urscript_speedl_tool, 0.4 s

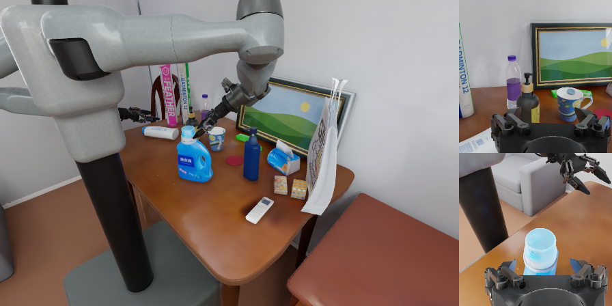R -134 405 841, -73 68 6, 7 -1 100, 89. L -341 403 1014, 81 28 51, 53 -1 -85, 89. Camera 614, 0 51 86, 100 0 0

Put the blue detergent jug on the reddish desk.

speedl(in_tool([-0.001, -0.001, 0.077, 0.00, 0.02, 0.01]), a=5) # right
rq_move(115) # right
speedl(in_tool([0.000, 0.000, 0.000, 0.00, 0.00, 0.00]), a=5) # left
rq_move(0) # left
